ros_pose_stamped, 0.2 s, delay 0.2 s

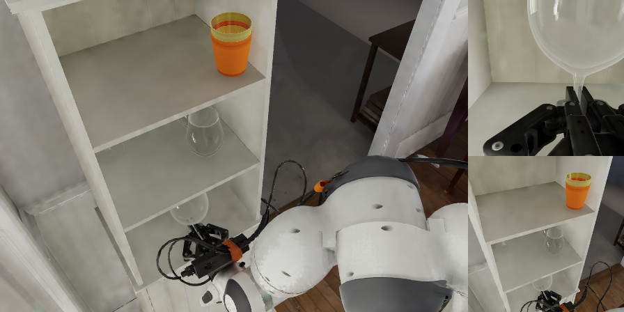R 615 158 80, 97 -25 -2, -25 -97 0, 9. Camera 146 513 981, 45 -50 -74, -74 -67 0
pose: {position: {x: 0.6152, y: 0.1578, z: 0.0799}, orientation: {x: 0.710, y: -0.092, z: 0.693, w: 0.088}}
gripper: {position: 0.0087}

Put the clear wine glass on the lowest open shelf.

pose: {position: {x: 0.6169, y: 0.1559, z: 0.0764}, orientation: {x: 0.712, y: -0.092, z: 0.690, w: 0.092}}
gripper: {position: 0.0000}
